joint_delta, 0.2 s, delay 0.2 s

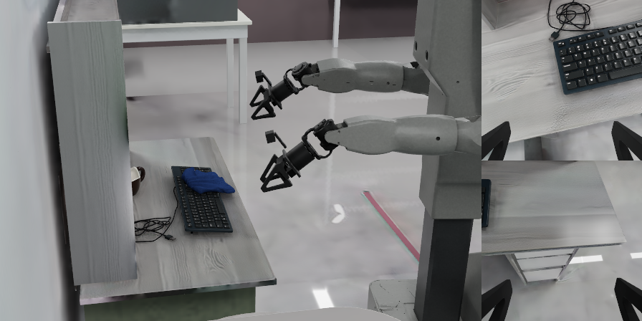R joints 5 -9 0 97 0 -39 0, 605 -292 162, 80 -7 -60, 2 -99 15, 89. L joints -6 10 -1 -97 0 39 1, 595 285 146, 78 7 -62, -4 -99 -16, 89. Torso joints -170. Base. Camera 684 1953 879, -1 -93 -37, -100 1 0

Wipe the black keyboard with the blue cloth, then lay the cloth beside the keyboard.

B516488484
